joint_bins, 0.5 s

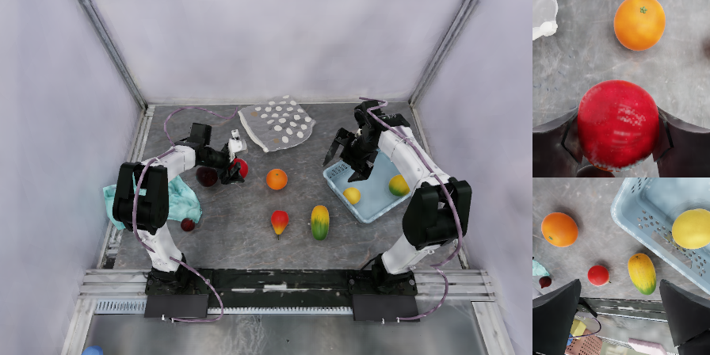R joints 11 94 81 -61 -13 39, 313 -188 168, 22 26 -94, -42 -84 -33, 89. L joints -11 104 64 -24 49 54, 359 133 86, 16 -79 -59, -97 -22 3, 65. Camera -165 16 950, 50 2 -87, 0 -100 -3

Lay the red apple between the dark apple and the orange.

123 133 124 121 157 147 216 127 140 119 146 123 130 165
